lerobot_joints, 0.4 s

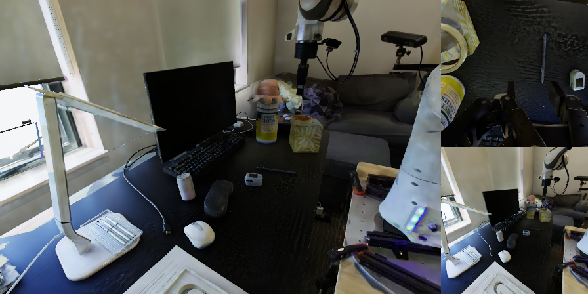R joints -5 -21 -27 -140 -7 121 -36, 368 -232 302, 1 5 -100, -17 98 5, 42. Camera 165 633 482, 50 -76 -43, -85 -53 -4
{"j1.pos": -5.2, "j2.pos": -20.7, "j3.pos": -27.1, "j4.pos": -140.0, "j5.pos": -6.9, "j6.pos": 121.0, "j7.pos": -35.9, "grip.pos": 48}

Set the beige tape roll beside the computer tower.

{"j1.pos": -6.0, "j2.pos": -9.9, "j3.pos": -32.5, "j4.pos": -133.2, "j5.pos": -5.7, "j6.pos": 125.0, "j7.pos": -43.2, "grip.pos": 48}
